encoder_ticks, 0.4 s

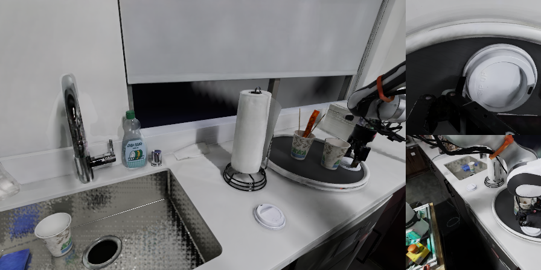R joints -25 33 -7 -102 11 135 -88, 567 -326 35, 3 7 -100, -76 65 2, 88. Camera 143 553 461, 83 -36 -42, -37 -93 5
1764,2423,1974,883,2175,3581,1044,88

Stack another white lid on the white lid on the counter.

1760,2422,1978,875,2177,3600,1039,88
